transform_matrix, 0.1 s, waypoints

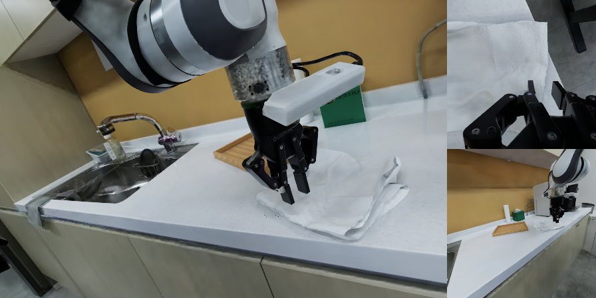R 487 -36 68, 0 0 -100, -89 46 0, 27. Camera 162 -199 294, 73 61 -31, 51 -79 -34
matrix: -0.459 -0.888 0.003 0.487 -0.888 0.459 -0.001 -0.036 0.000 -0.003 -1.000 0.068; gripper: 0.027

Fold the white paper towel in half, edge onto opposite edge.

matrix: -0.449 -0.894 -0.001 0.482 -0.894 0.449 0.002 -0.031 -0.001 0.002 -1.000 0.038; gripper: 0.028
